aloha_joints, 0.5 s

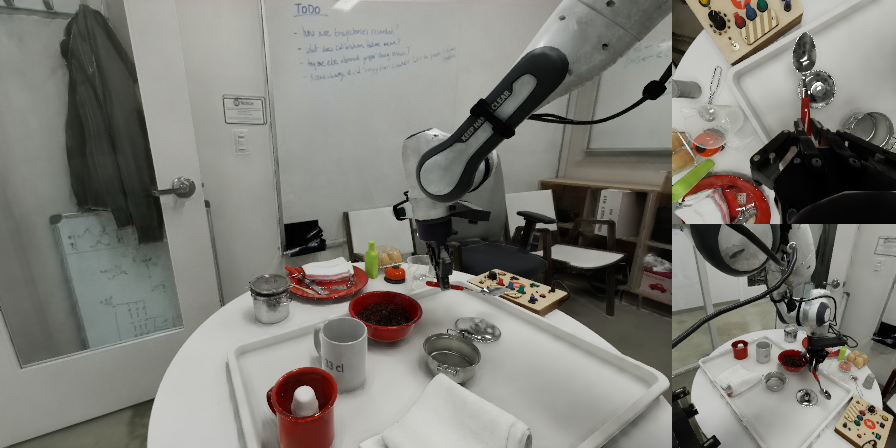R joints -19 62 19 -81 -36 129 -44, 670 -82 99, -12 -16 -98, -87 50 2, 15. Camera 225 436 415, 85 -46 -25, -48 -88 -3
[-0.340, 1.076, 0.326, -1.415, -0.624, 2.256, -0.765, 0.18]

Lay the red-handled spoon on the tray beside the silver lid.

[-0.218, 1.277, 0.247, -1.157, -0.651, 2.175, -0.729, 0.00]
